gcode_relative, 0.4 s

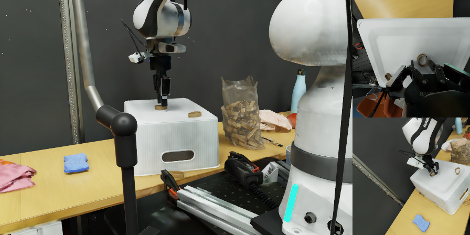R 601 12 181, -2 -2 -100, 97 -24 -1, 54. Camera -262 457 372, 84 -49 -25, -50 -86 0

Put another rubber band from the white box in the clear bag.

G91 G1 X-0.4 Y0.0 Z-4.1 A-0.1 B0.0 C0.3 S54.0
